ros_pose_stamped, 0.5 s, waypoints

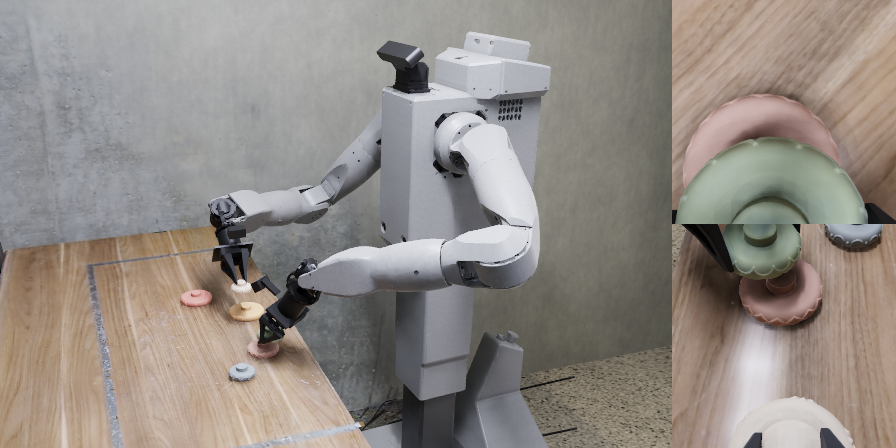R 570 0 121, 1 81 -58, 100 -1 0, 21. L 548 180 55, 34 -45 -83, -79 -62 1, 66. Base. Camera 1016 1689 903, -36 -87 -34, -92 39 0
right_pose: {position: {x: 0.5701, y: 0.0004, z: 0.1209}, orientation: {x: -0.631, y: -0.625, z: -0.328, w: 0.321}}
right_gripper: {position: 0.0210}
left_pose: {position: {x: 0.5481, y: 0.1801, z: 0.0549}, orientation: {x: 0.860, y: -0.417, z: 0.262, w: 0.135}}
left_gripper: {position: 0.0660}
base: {forward: 0.0000, left: 0.0000, turn_left: 0.000}

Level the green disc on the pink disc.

right_pose: {position: {x: 0.5702, y: 0.0004, z: 0.1206}, orientation: {x: -0.632, y: -0.625, z: -0.327, w: 0.321}}
right_gripper: {position: 0.0159}
left_pose: {position: {x: 0.5531, y: 0.1789, z: 0.0610}, orientation: {x: 0.858, y: -0.416, z: 0.270, w: 0.134}}
left_gripper: {position: 0.0614}
base: {forward: -0.0003, left: 0.0002, turn_left: 0.000}
